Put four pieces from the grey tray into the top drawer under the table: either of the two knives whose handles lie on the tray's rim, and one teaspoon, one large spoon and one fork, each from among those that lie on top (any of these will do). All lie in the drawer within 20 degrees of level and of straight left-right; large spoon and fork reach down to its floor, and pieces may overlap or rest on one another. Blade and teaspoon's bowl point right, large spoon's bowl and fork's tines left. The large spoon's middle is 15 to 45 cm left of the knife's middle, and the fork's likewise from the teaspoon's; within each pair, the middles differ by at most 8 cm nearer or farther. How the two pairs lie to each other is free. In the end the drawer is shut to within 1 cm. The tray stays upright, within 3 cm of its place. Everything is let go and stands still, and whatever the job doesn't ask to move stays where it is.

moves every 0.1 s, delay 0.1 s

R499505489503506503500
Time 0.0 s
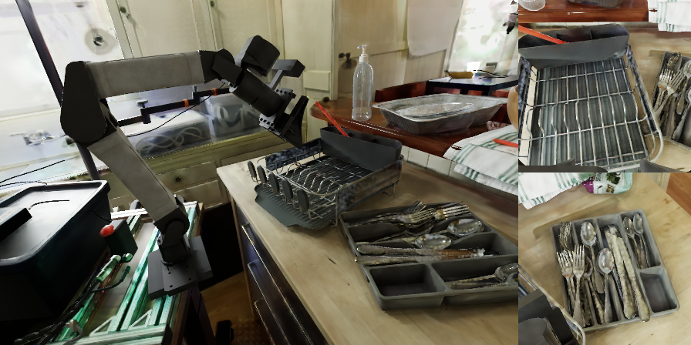C526 R514557401569567528537500407073

R498511479506512507500
R496520464511520512494
R491529456514525516494
R486538453516527520493
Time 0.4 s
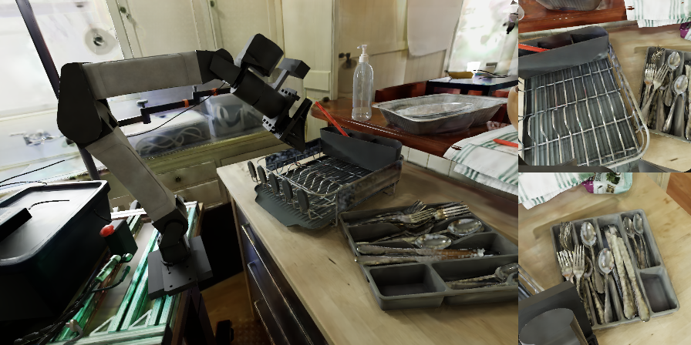C526 R516558390571567520519509402064

R483540455518527522500
R481540457519527523492
R481540459520527523500
R481542461521526524493
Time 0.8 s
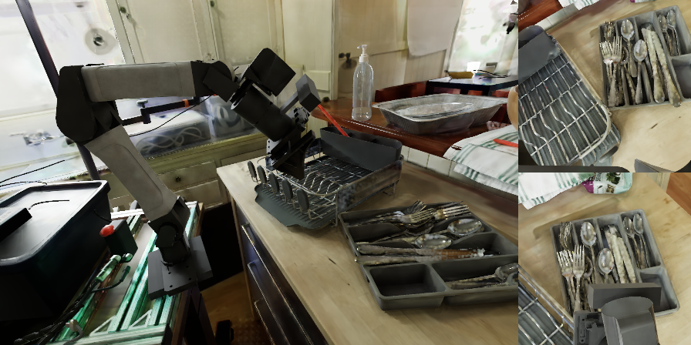C526 R515564374567574510488524404058

R481545462522526525500
R480547462523527525492
R480545463523527524500
R479547463524527522493
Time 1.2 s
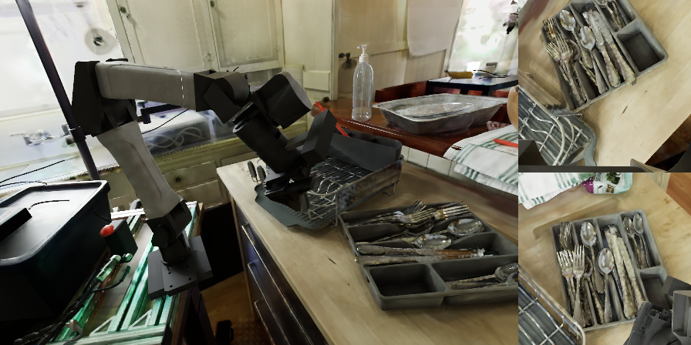C526 R513573357556583505454536419048

R479549463525527521500
R478555463526526517494
R477562464527525514500
R476571474524518505500
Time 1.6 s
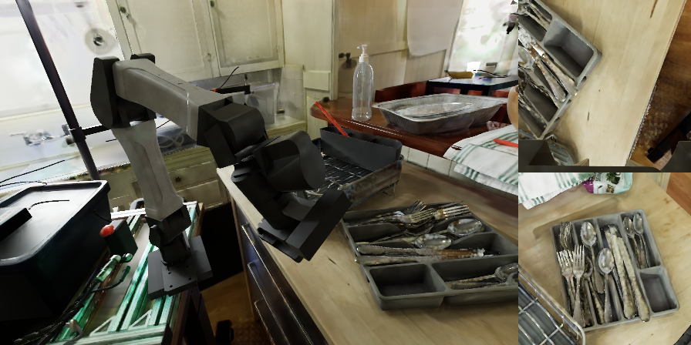C526 R508587340543590508426541447039

R478575481521512496500
R483576492516504487500
R490574495512500481500
R502569500507497479500
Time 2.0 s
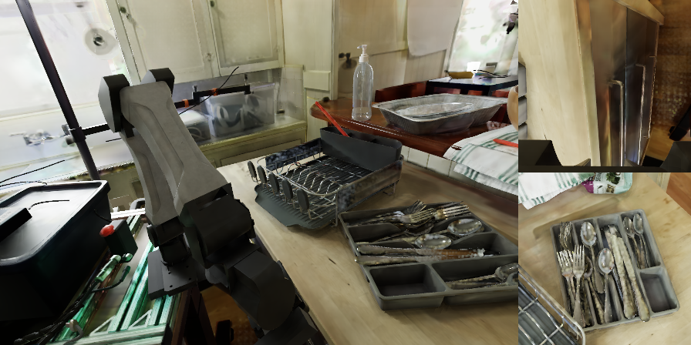C526 R498610333544587521418549472038

R512564503504496478500
R519552504500496481500
R521542504499497483500
R516524502498498487500
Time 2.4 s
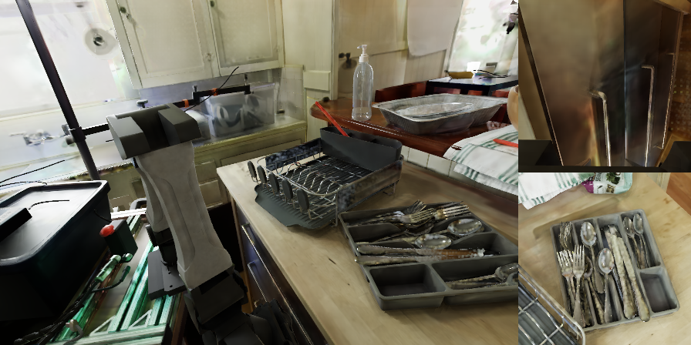C526 R499633333558577527427563475038

R511511503499498491500
R505503505501499495500
R501503509503499498500
R498504512504499500500
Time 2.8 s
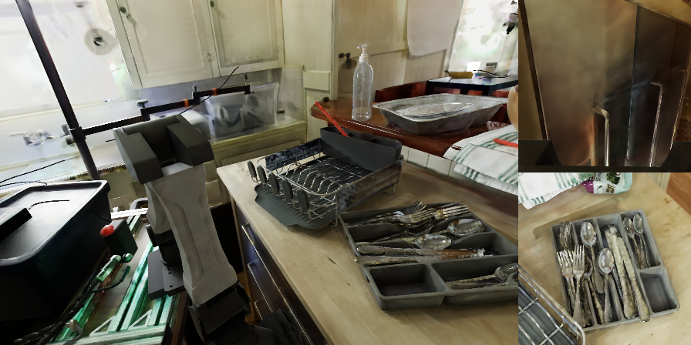C526 R503634331563574524432568471038

R497504513504499501500
R495504512505499501500
R495504510504500502500
R497502505
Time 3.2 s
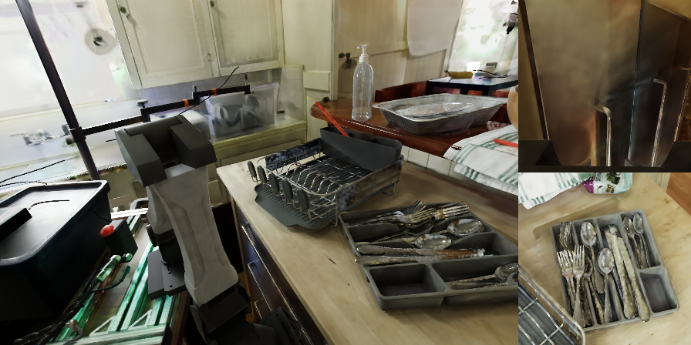C526 R503635333564573526433569472038

R498501503
hold
hold
R506507503
R512514506
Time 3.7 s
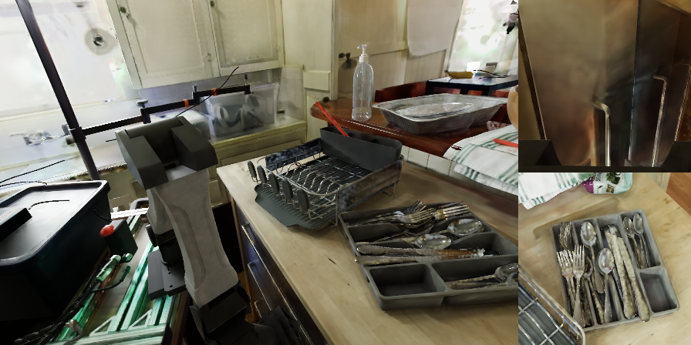C526 R503635334563573527432569474038

R518521507500500500496
R522523504
R525521498496502498494
R528519492494502497500
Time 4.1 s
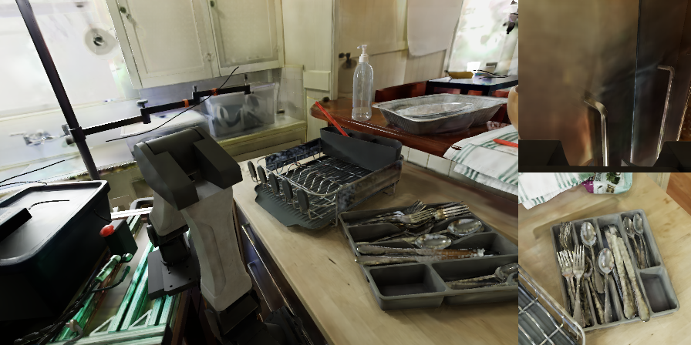C526 R506643341561573533431568476032

R523511488493502497468
R517505485494503497469
R511501485495503498483
R508502485495503499495
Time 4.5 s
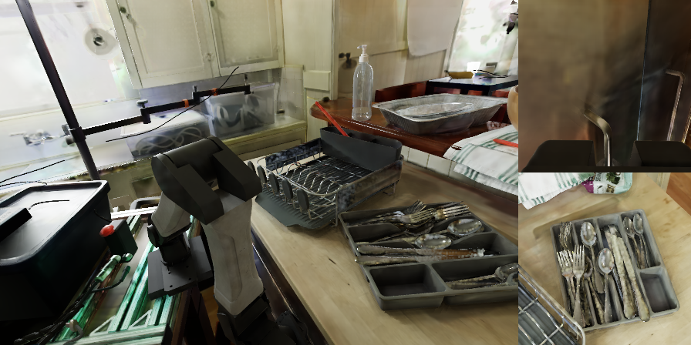C526 R510645342562572532433569475006

R508502486495503499495
R508502485495503499495
R495502480493503502495
R482502475492503505495
R469502471491502508495
R456502467491503511495
R460502469491503511495
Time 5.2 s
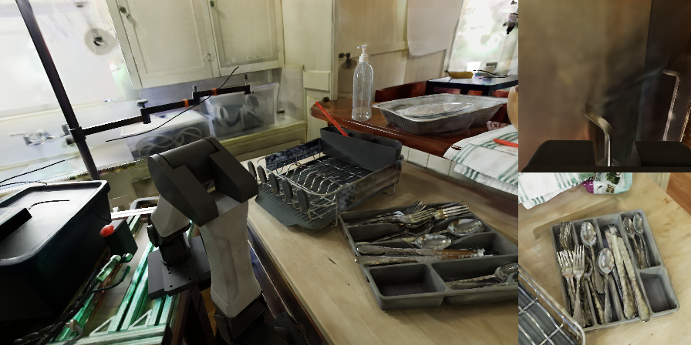C526 R505645340561572533432569473006

R458502468489503513495
R457502467488501514495
R466502471488500511495
R461502469488501512495
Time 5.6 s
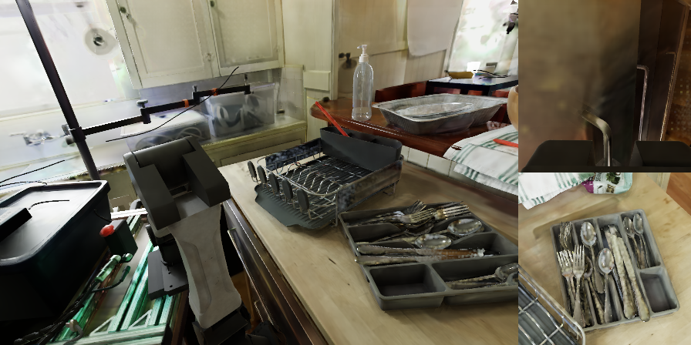C526 R496646336556577530427563473006

R457502467488501513495
R464501470488500512495
R459501468488500513495
R458501468488500514494
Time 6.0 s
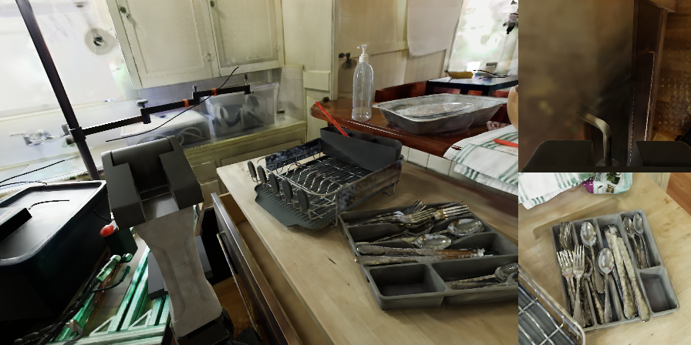C526 R485646332550582527422556472007

R463501470489499512494
R464501470489499512494
R467501471489499512494
R470501473489499511494
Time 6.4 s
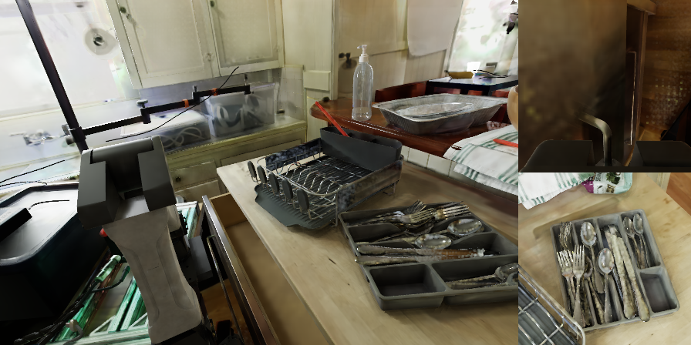C526 R478646328545586525419551471007

R477501475490499510494
R482501478490499508494
R486501479491499507494
R490501481491499507494
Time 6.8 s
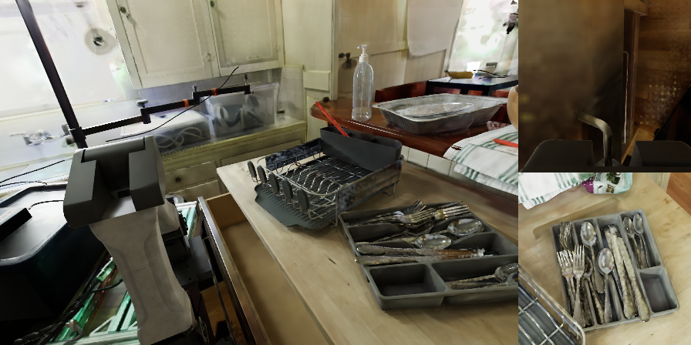C526 R475646327543587524418549470007

R493501482491499507494
R496501483491499507494
R498501484491499507494
R501501485492500506494
R503501486492501505494
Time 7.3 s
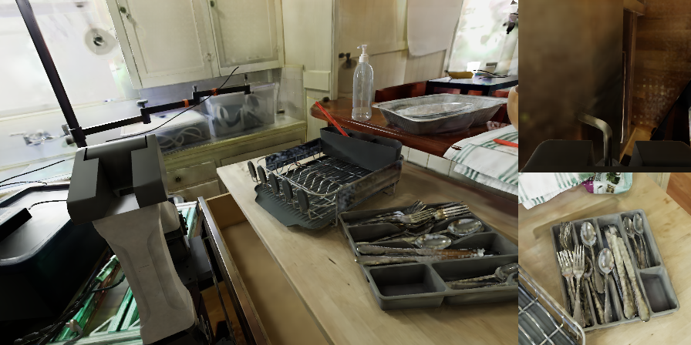C526 R475646327540589523417546468006

R504501486492501504495
R504501486493501503517
R504501486493501501517
R504500486493501500516
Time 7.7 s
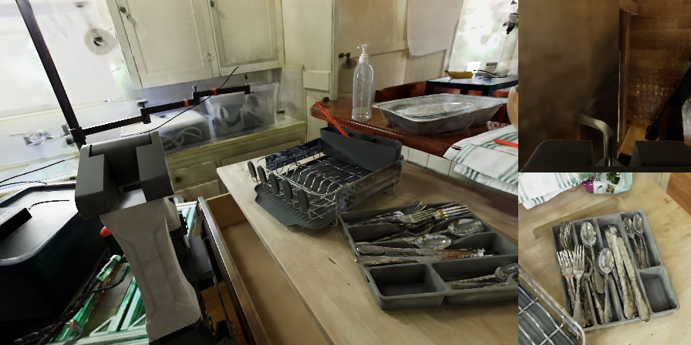C526 R475647326536591521415542468016

R503498492496500499500
R501497496
R501496499
R501496499
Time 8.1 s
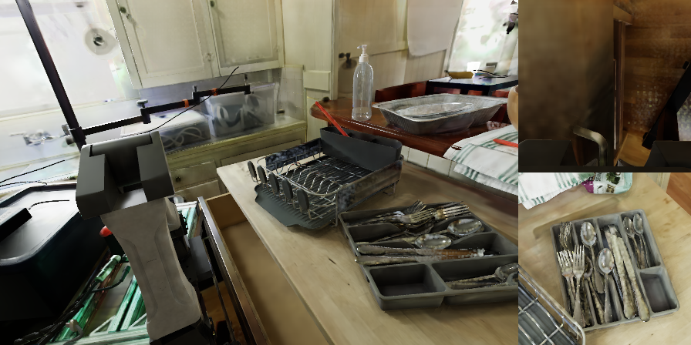C526 R475647324536592517414540467023

R501496499
R500497500
R500498501
R499499502
R499500503
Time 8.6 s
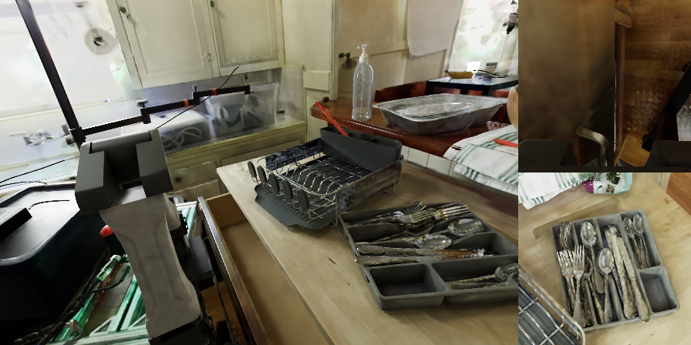C526 R475647323537592516415540466023

R500500502
hold
hold
hold
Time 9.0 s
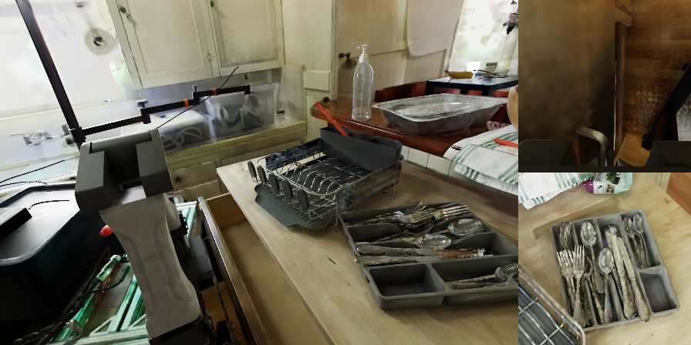C526 R475647323536592517415540466023

hold
R496490498500500500512
R492480497500500500512
R491461494499500501506
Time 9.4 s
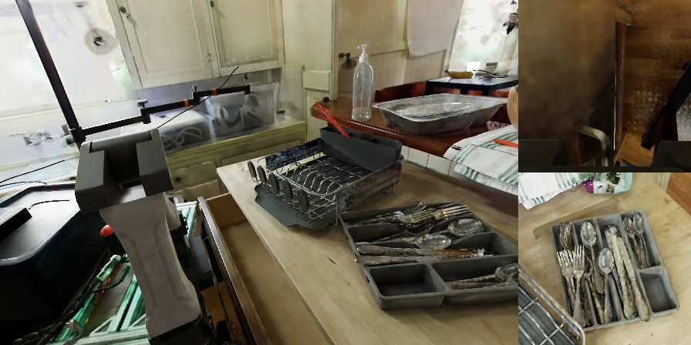C526 R475645324536592517415540465037

R491446493499500503500
R495434496499500506500
R497428499500501509500
R502426505499499511500
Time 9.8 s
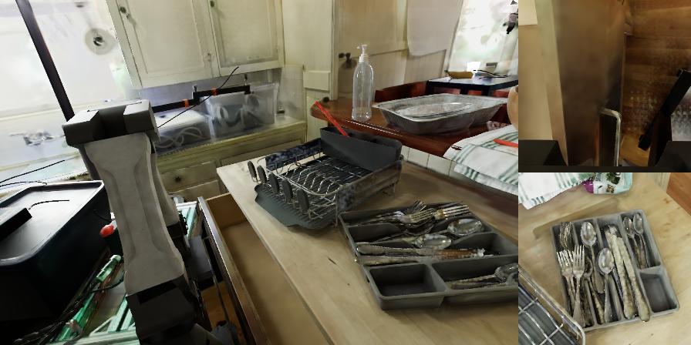C526 R475628319536592511415538462033

R508427511500497513500
R526437517495489512500
R540448519490483511500
R551458520486478510500
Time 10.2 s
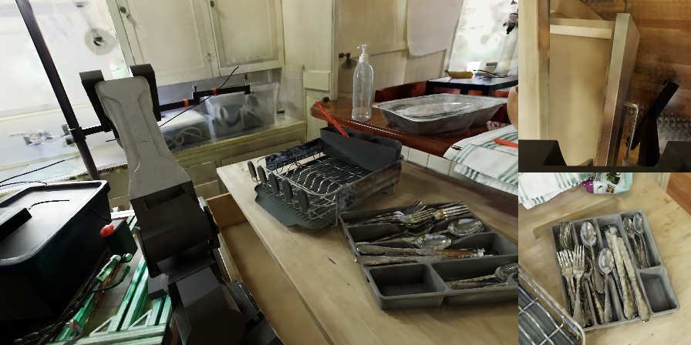C526 R487601319529595504421527445033

R554463516483477509500
R554467511481477506500
R553473508481476505500
R548486512483474504500
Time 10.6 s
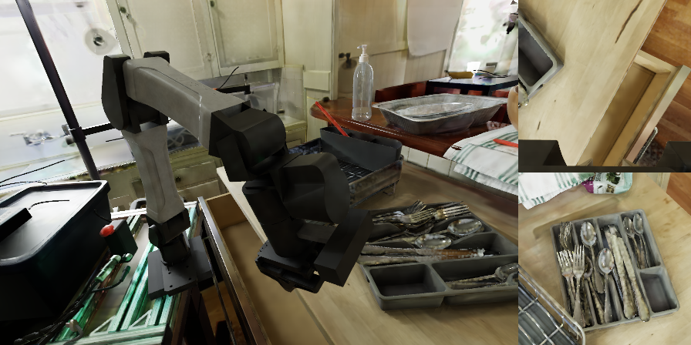C526 R506588325530595494439514422033

R544493516485472503500
R538501522488470499500
R536505525491467496500
R539515523494469494500
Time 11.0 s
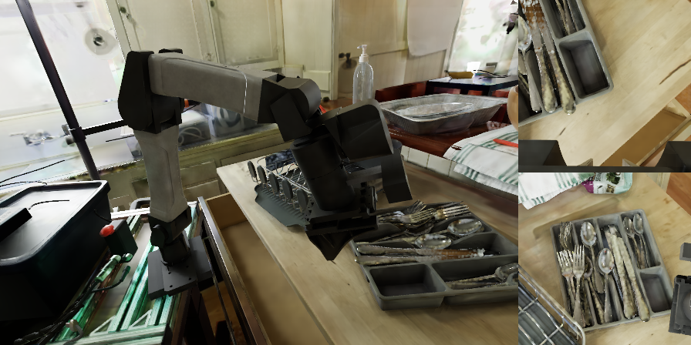C526 R521582333535593491468502405033

R546522521495471492500
R544528513497480494500
R539529505498488495500
R527520498499495497500
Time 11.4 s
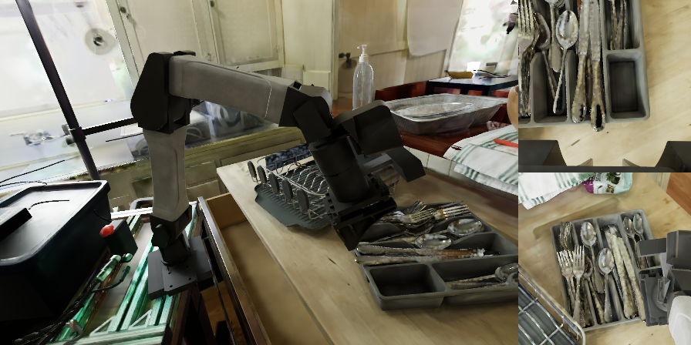C526 R532588341541591498497499400033

R519511495499498497500
R513505496499499497500
R511504497
R509505497
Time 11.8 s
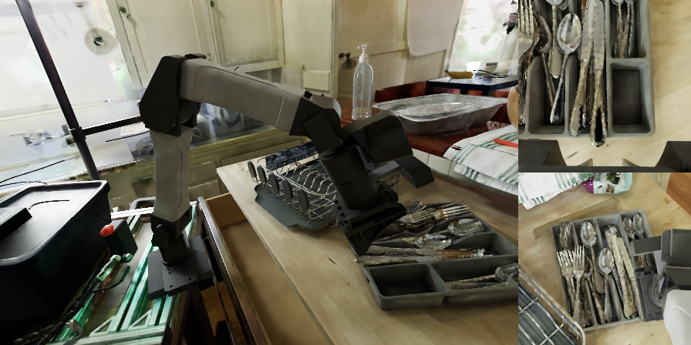C526 R535590340542591498498498400033

R508505498
R507505498
R504505499
R502504499
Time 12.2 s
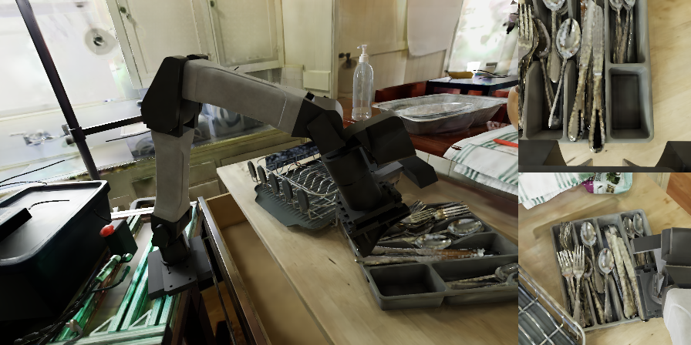C526 R537591339543590497499498400033

hold
hold
hold
hold
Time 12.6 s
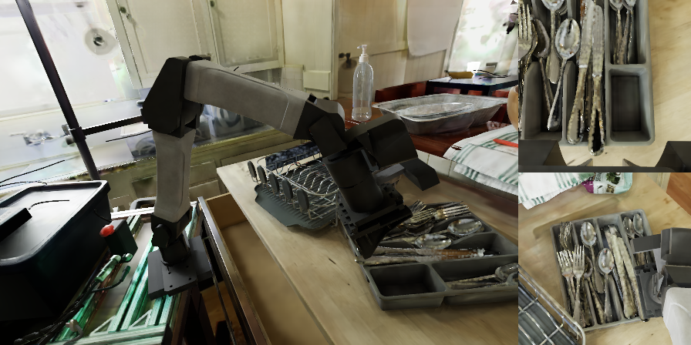C526 R537591339543590497499498400033

R502504504
R504508507500499500500
R506512511
R507515513
R503513510
R499516505
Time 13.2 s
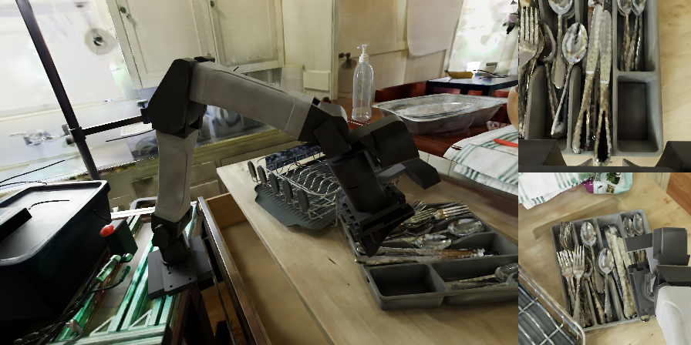C526 R541593343545589499502498400033

R495517501500502502500
R493516500500502503500
R493517501501502503500
R493517500500502503500
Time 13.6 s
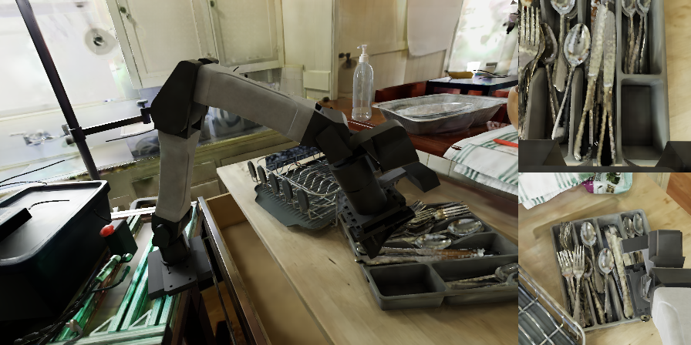C526 R541596343545589499502498400033

R493516501500502503500
R492516501500502503500
R493516501500502503500
R492515500500502503500
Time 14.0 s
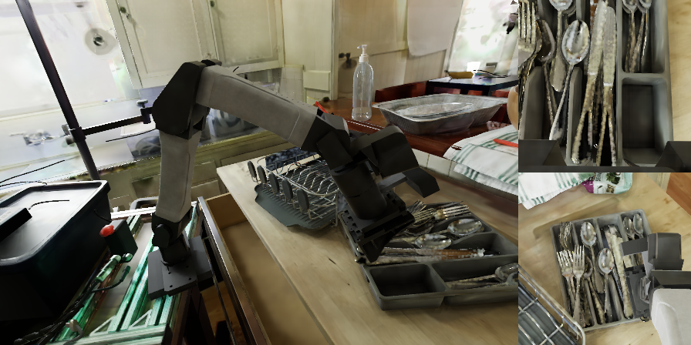C526 R541598343545589499502498400033

R493515500500502503500
R492513501500502503500
R492511501500502503500
R492509501500502503500
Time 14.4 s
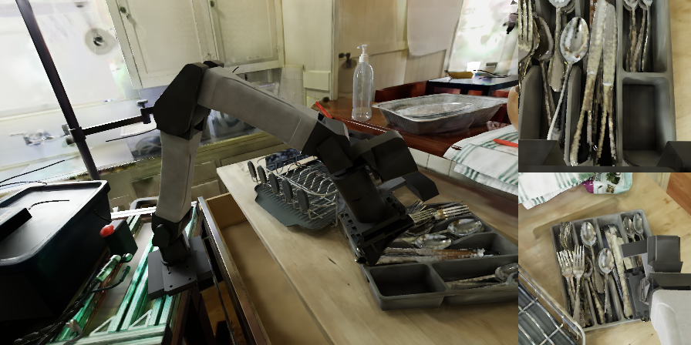C526 R542599343546589499502498400033

R492509501500502503500
R492509501500502503500
R491509501500502503500
R492507501500502503500
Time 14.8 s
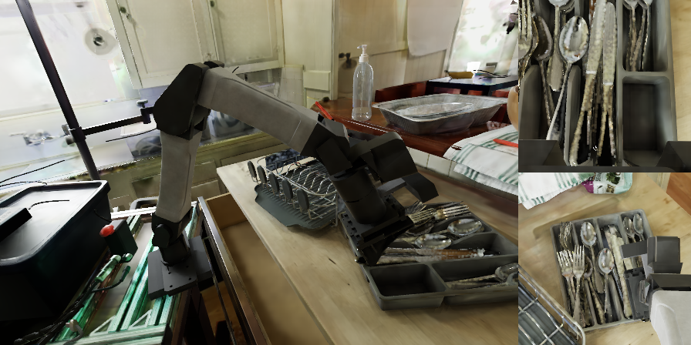C526 R541601343545589499501498400033

R495504500
hold
hold
R499500501500500500467
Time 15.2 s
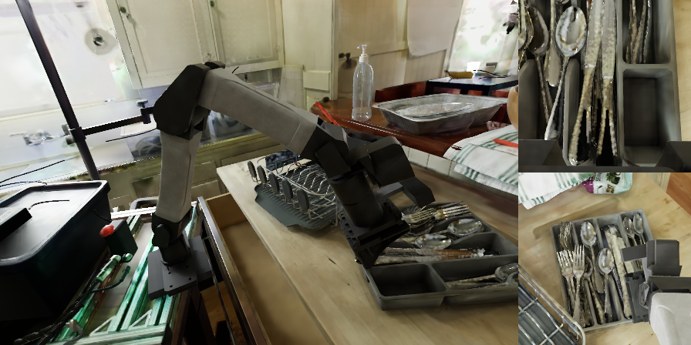C526 R540602343544590498500498400033

R499500501501500500467
R499500501501500501479
R499500500500500501480
R499500499500500501480
